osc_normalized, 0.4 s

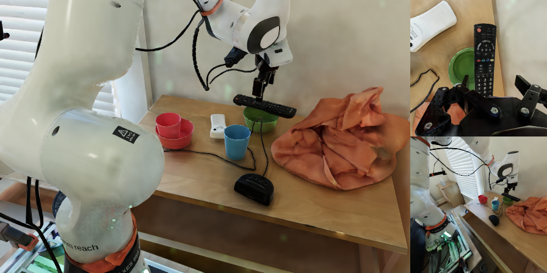R 692 -112 115, 25 3 -97, 96 -13 25, 88. Camera -248 -289 630, 74 31 -60, 38 -93 0

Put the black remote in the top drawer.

[0.004, -0.002, -0.217, 0.000, 0.000, 0.000, -1.00]
